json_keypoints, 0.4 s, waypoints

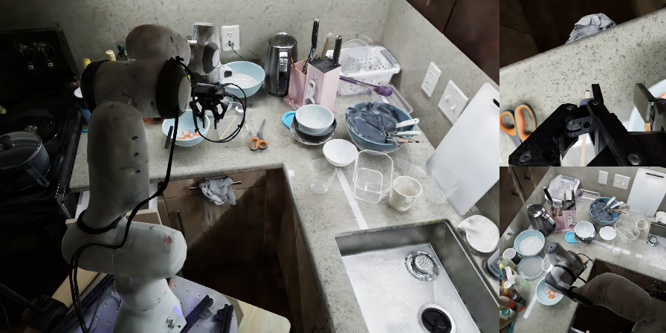R 603 94 161, -22 -7 -97, -18 98 -3, 38. Camera -285 -382 1015, 64 24 -73, 35 -94 0
{"arm": {"points": [630.0, 102.6, 277.3, 608.6, 66.0, 161.4, 598.3, 122.7, 159.7]}}

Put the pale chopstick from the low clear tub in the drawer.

{"arm": {"points": [709.6, 73.8, 263.9, 677.9, 41.1, 149.3, 670.8, 97.9, 149.3]}}
